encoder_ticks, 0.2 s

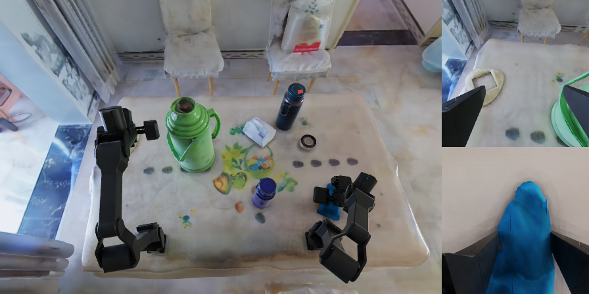R joints -41 60 22 -34 -11 -28, 167 -400 20, 36 -5 -93, -18 -98 -1, 52. L joints 8 70 74 -44 -1 1, 352 354 286, 75 13 -65, 14 -99 -3, 86. Camera -105 45 976, 47 1 -88, -1 -100 -1
1586,2731,2300,1661,1923,1725,52,2144,2850,2892,1546,2035,2062,86

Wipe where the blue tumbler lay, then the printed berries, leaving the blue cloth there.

1554,2734,2298,1660,1922,1702,50,2144,2850,2892,1546,2035,2062,86
